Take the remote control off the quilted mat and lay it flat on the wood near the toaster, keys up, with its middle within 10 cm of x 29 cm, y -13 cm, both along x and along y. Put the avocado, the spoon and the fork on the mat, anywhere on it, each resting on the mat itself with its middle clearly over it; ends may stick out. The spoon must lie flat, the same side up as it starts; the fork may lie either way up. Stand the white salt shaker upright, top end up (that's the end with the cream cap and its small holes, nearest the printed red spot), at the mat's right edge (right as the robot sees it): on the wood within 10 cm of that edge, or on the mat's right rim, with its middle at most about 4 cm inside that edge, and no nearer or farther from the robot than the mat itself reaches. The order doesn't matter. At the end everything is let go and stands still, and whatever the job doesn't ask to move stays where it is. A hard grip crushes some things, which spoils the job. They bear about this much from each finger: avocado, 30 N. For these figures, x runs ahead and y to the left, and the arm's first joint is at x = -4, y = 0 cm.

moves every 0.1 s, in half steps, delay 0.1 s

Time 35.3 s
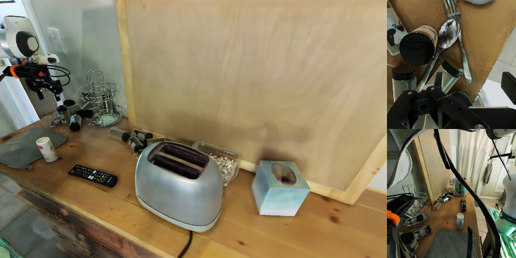C535 R331612456496600505400496503075e361509343

R515526504503486492500
R515520504501488494500
R513516504501488494500
R513514504501488494500
R515514504501490494500
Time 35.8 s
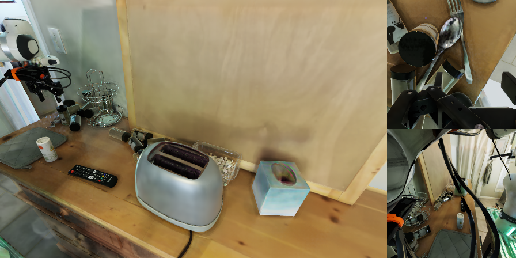C535 R331614456497600507400497500075e361509343

R513514504501492494500
R509512505499494496500
R505508503
R501504504
R499502506
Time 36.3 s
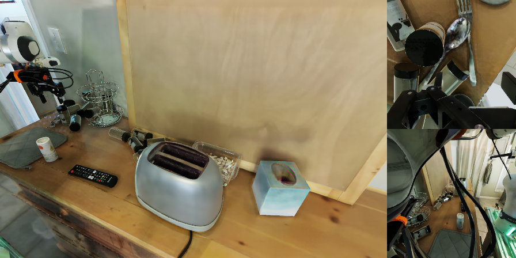C535 R333616456500600507400500496075e361509343

R499500506
R499498506
R499498506
R499498504
hold
hold
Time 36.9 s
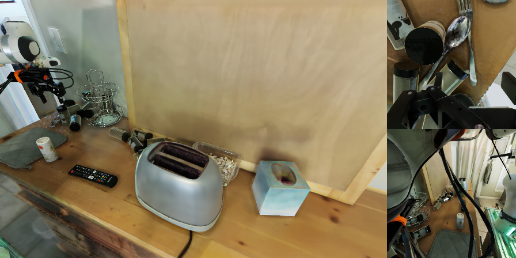C535 R333616457500600507400500495075e361509343

hold
hold
hold
R493504491501494492460
R486510486500488484460
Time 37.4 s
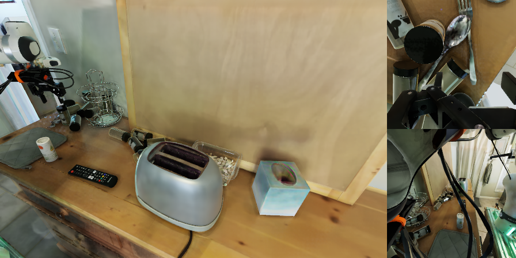C535 R333616457500600507400500495073e361510344

R479516479501482476460
R474520473500482472460
R478526473500484472469
R486532474500486474480
R499540480499492482490
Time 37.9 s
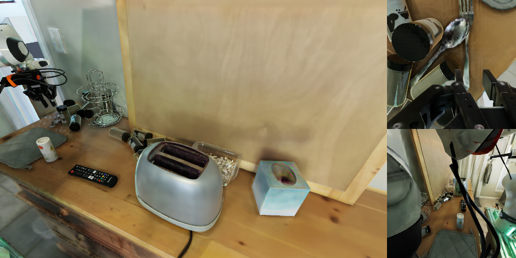C535 R329619455512599509402513483030e357510344

R510544484499498490500
R515540490
R515528494
R510524497
R506520497
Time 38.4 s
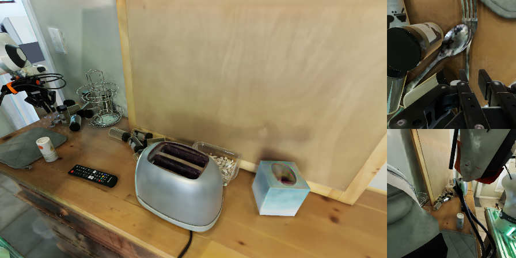C535 R329626454519598508405520478020e355513346

R504520497
R504522497
R506522497504504499500
R506522497504504499500
R503516495504504501500
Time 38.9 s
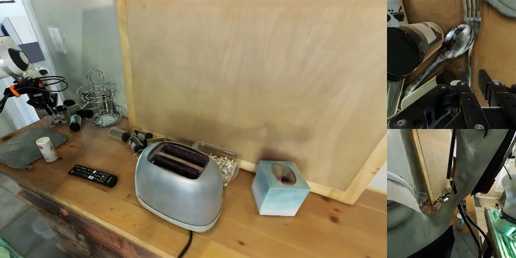C535 R330629454519598508405521478020e355514348

R501510494504504501500
R501506494
R501504492
R501502492
R501502492
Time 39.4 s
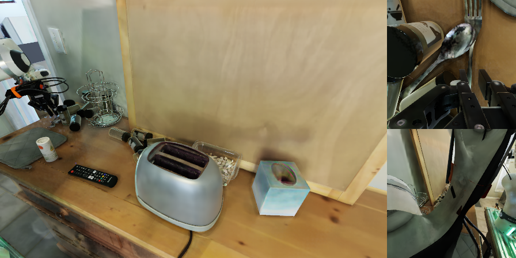C535 R330630455519598508405521478020e355515348

R503502492
R503498492
R503496493
R503492495
R503492495
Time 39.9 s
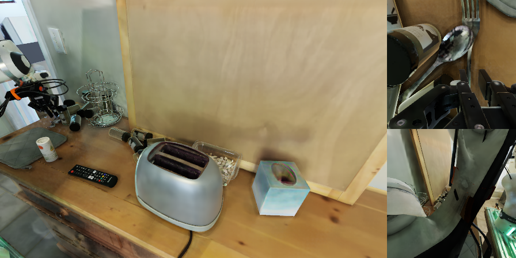C535 R330632454519598509404520480020e355514348

R502494498
hold
hold
hold
hold
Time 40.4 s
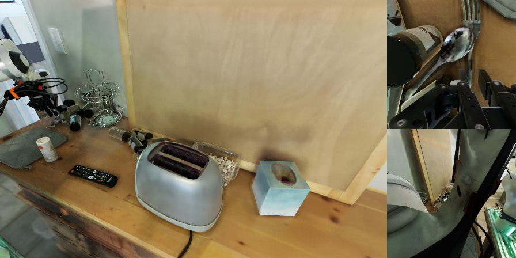C535 R330631453519598509404521480020e355513347

R500508502
R503514504
R503520504
R503524506
R501522508
R499522510
R499524510
R499524510
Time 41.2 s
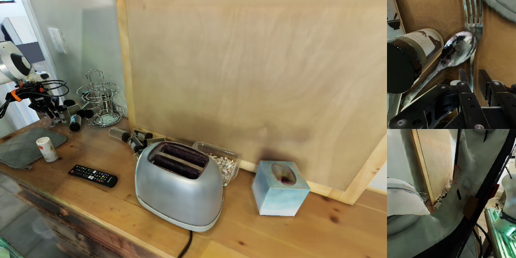C535 R331633453519598509404521480020e355514348

R499522510
R499518510
R499514510
R497512508
R497510508
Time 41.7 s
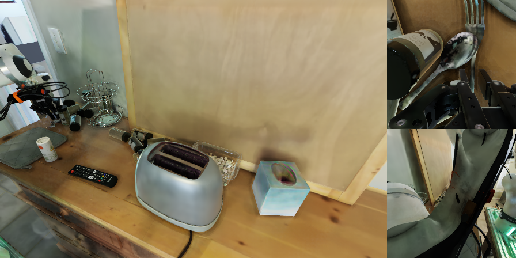C535 R331635453519598509404521480020e355515349

R497508508
R497506508
R497502508500500500480
R497500508500500500480
R499500506500500500483
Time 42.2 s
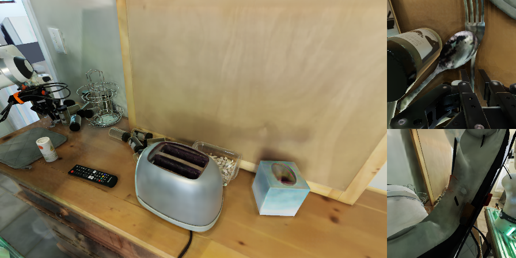C535 R331636454519598509404521480012e355515349

R498500502500500500493
R500500500498500500494
R500500498498500500494
hold
hold
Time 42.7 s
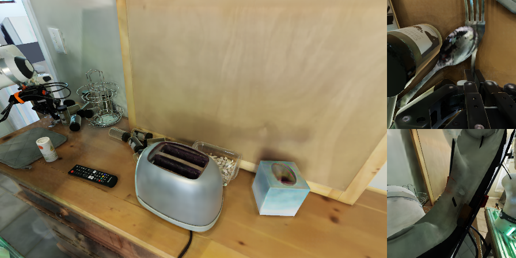C535 R331636455519598510404521480006e355516350

R499500496
R499500496
R499500496
R499500496
R499500496
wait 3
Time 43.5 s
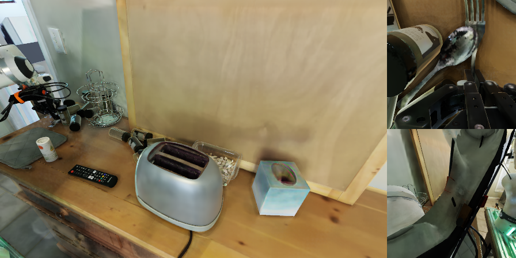C535 R331636454519598509404521480006e355516350

R488500502
R479498507
R470498515
R464496519
R463494522
R461492522
R462480518
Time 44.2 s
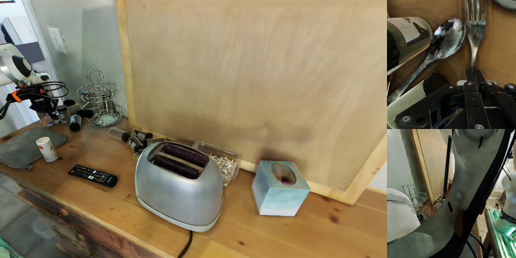C535 R327636456519598508404520479006e354518351

R464466513
R480464491502512500494
R494464471502518500494
R510466442502518500494
R518462418502516500494
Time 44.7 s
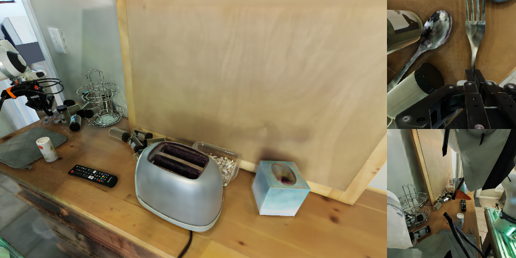C535 R323632456520598508404521481006e353518351

R525458397502512500494
R525460405502510502494
R530462401504508501494
R532466400507508503494
R535468394507508503494
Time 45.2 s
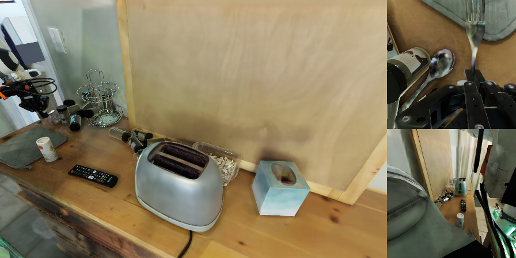C535 R326628445521598505404522485006e354511344

R529472409507508505494
R535478408507516505494
R541484407507522505494
R548490402507528505494
R556496401509534505494
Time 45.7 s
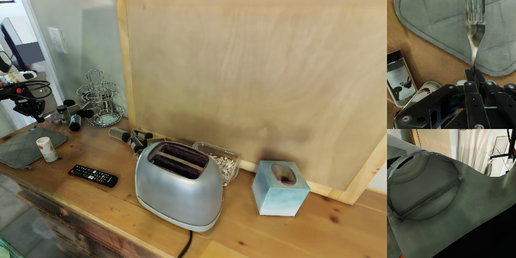C535 R333625429522597503403522492006e356502331

R561500404509538505494
R563504408508540503494
R548502430509530505494
R539506438509528505494
R532508445509528505494
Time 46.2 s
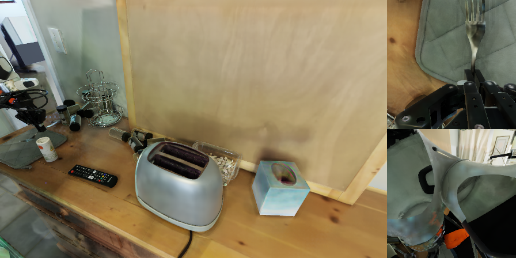C535 R342627416523597499403523509006e359498322

R531510447509528505494
R527510452509526505494
R522508458509522505494
R517504467509520505494
R512504474509516505494
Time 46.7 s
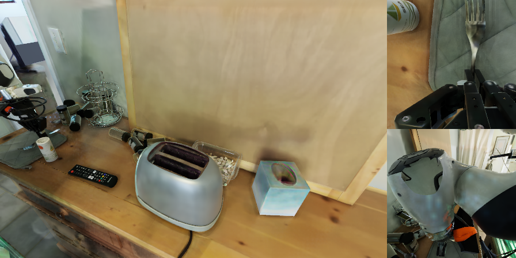C535 R348630408523597496406523523006e360496318

R509504480509514505494
R506508483507512505494
R506510485507512503494
R504508487507510503494
R503506492509508505494
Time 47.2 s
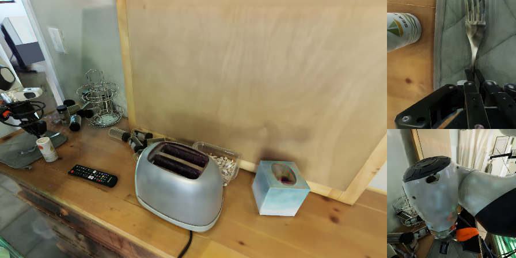C535 R349633405523597495407523528006e360496317

R501506496509506505494
R503502495507506503494
R504500497507504503494
R504500497507504503494
R504500497507504503494
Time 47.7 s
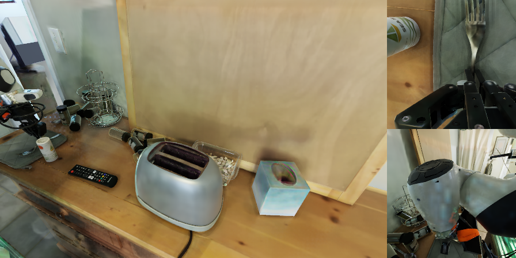C535 R349634404522597496407523529006e360496317

R504498497507504503494
R501496496
R499496494
R497494494
R495496497
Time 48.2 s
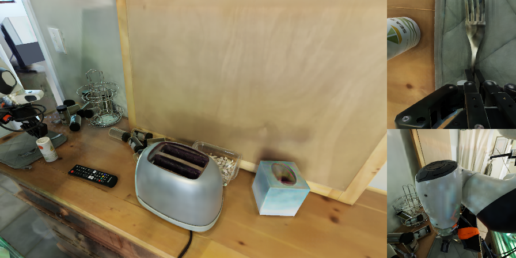C535 R350634404521598498407521532006e360496316

R496498501
hold
hold
hold
hold
R498502502498500500518
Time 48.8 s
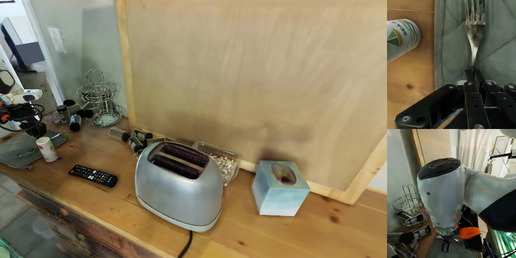C535 R349633404521598499407520532006e360495315

R498502502498500500518
R498502502498500500517
R498502502498500500507
hold
hold
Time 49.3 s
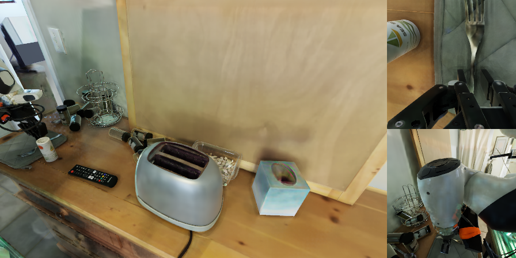C535 R349633404521598499408520532024e360495315

hold
hold
hold
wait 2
R487486522504502501519
R474472546510504503519
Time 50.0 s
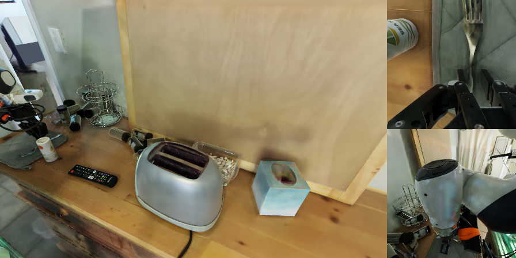C535 R349634404520598498408520533025e360495316

R476474544508504503516
R470474555511508504506
R467476563513512506500
R461474576517514508500
R468482561513512506500
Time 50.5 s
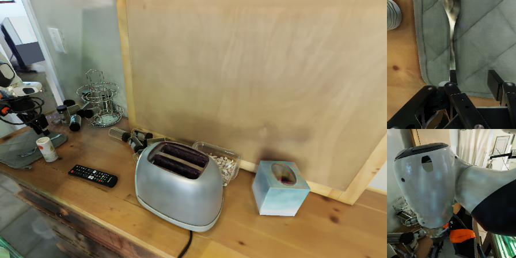C535 R345628414518598504408515536043e360496318

R468490569515512506500
R467496578517514508500
R466496586520514509500
R470498573517512508500
R477506566515510506500
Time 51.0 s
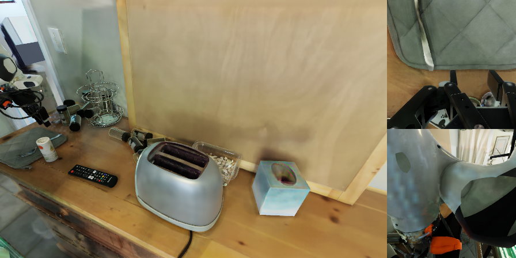C535 R339625426514598511410508542043e359498323

R482512557513510504500
R485516553512508502500
R489516546510508503500
R492512542510506501500
R495510537510504499500
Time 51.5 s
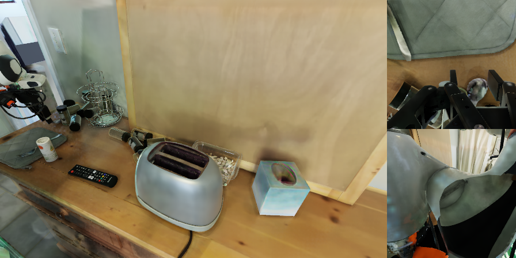C535 R336627434511598515411503546043e359500328

R497506535510504499500
R497506533510504499500
R499506533510504499500
R500506530510504499500
R501504524510502499500
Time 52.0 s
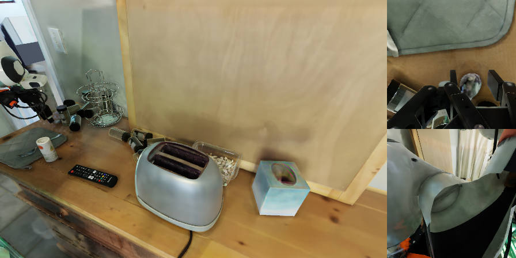C535 R334628438510598516412501548043e358502332

R503502518508502497500
R502500514508502497500
R504498512508502497500
R503498510508502497500
R503500508506502499500
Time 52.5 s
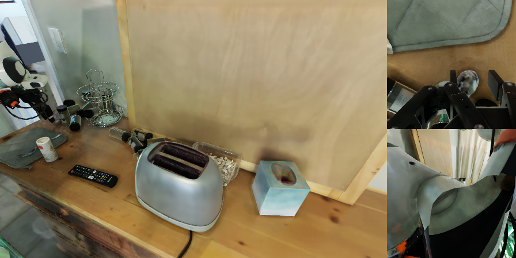C535 R334629440511598518413501549043e358503333

R503500504
hold
hold
R501500496
R501500496
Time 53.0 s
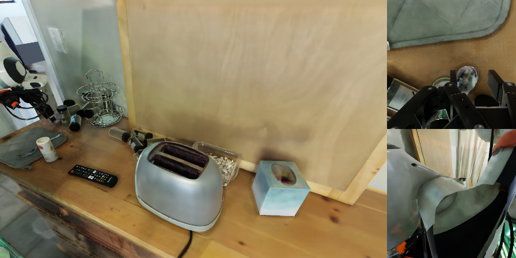C535 R335629441511597520413500549043e358503333

R501500496
R501500496
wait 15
R501512504
R501522506
R501522508
R502528512
R502530516500498498500
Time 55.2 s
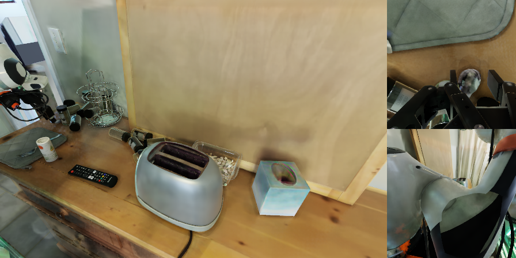C535 R335629440511597520413500549043e358503333

R502532516
R503532518
R501532520
R501526520
R499524520
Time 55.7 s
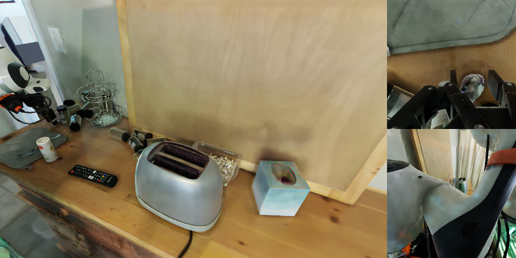C535 R336633441511597520413500549043e358504335

R499520520
R497516521
R497514521
R497512521
R497510521
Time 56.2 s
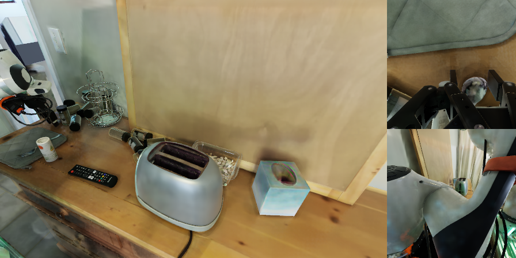C535 R336635441511597519412500548043e358505336

R497510521
R497510519
R496508513500500500460
R497506507500500500460
R498502502500500500460
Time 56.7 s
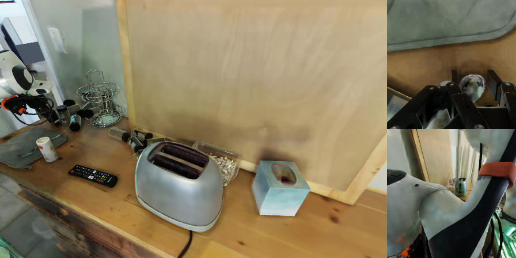C535 R336636443511597520413500549037e358506338

R498500498500500500467
R499500496500500500467
R499500496500500500467
R499500496
R499500496
R499500496
R499500496
R499500496
R499500496
R501500496
R501500496
R501500496
R501500496
R501500496
R501500496
R501500496
R501500496
